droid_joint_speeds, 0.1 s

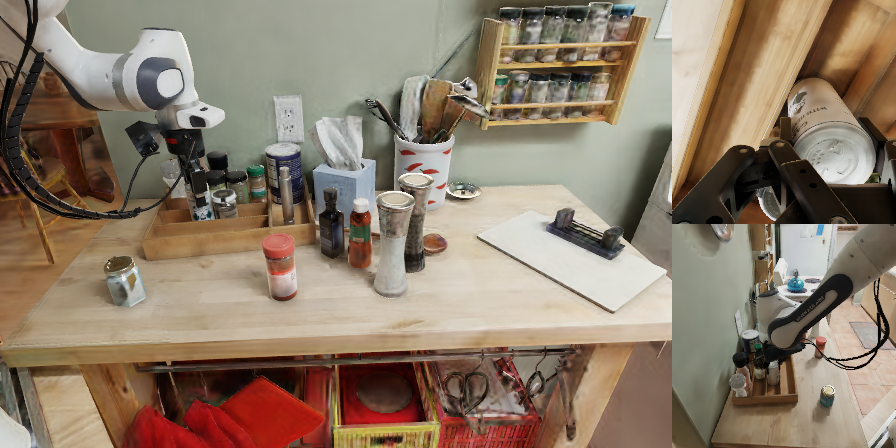R joints 13 10 17 -127 -5 138 43, 471 278 91, 0 0 -100, 17 99 0, 50. Camera 165 -562 510, 56 66 -51, 75 -66 -3

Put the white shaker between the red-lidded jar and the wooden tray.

[-0.02, -0.22, 0.02, 0.08, 0.10, -0.27, -0.08, 0.89]
